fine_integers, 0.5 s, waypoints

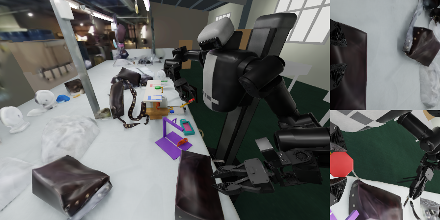R 192 -14 307, -27 85 -44, 94 13 -32, 42. L 264 444 209, 75 -33 -57, -38 -92 3, 27. Camera 482 658 662, -15 -84 -52, -98 18 -1
19170,-1429,30732,-15101,-14268,-5589,4154,26407,44425,20890,25750,-4914,13292,2724

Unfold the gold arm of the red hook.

18919,2687,35732,-11571,-14585,-3918,0,26415,44413,20931,25734,-4913,13322,2599
